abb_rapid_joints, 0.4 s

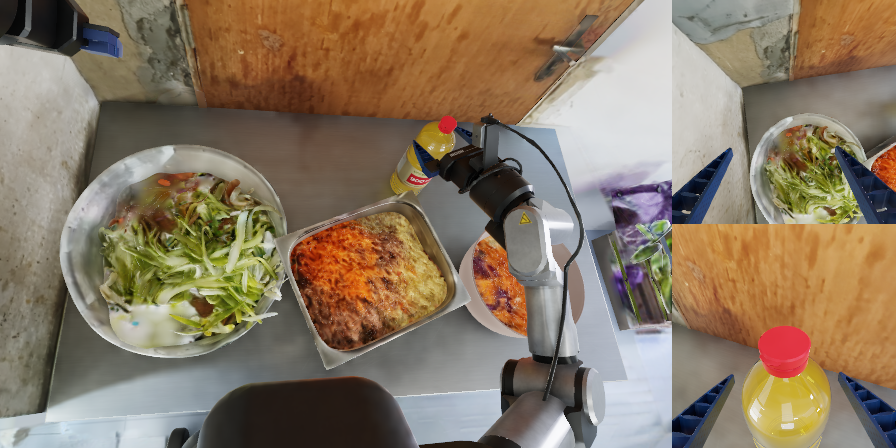R joints -28 -59 -1 -83 96 -40 61, 600 -353 218, 86 35 -37, 38 -92 0, 101. L joints 25 164 38 -54 -31 -72 -93, 536 228 479, 55 -7 -83, -14 -99 -1, 101. Camera 151 -2 886, 35 -17 -92, -6 -99 16
T_ROB_R: MoveAbsJ [-27.8,-59.3,-0.6,-83.4,95.6,-40.1,60.6], vmax, fine, tool0;
T_ROB_R: g_MoveTo 100.8;
T_ROB_L: MoveAbsJ [24.8,163.8,38.4,-54.2,-30.9,-71.7,-92.9], vmax, fine, tool0;
T_ROB_L: g_MoveTo 101.0;

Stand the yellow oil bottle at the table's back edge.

T_ROB_R: MoveAbsJ [-26.2,-57.9,0.5,-84.3,99.5,-37.4,63.5], vmax, fine, tool0;
T_ROB_R: g_MoveTo 101.0;
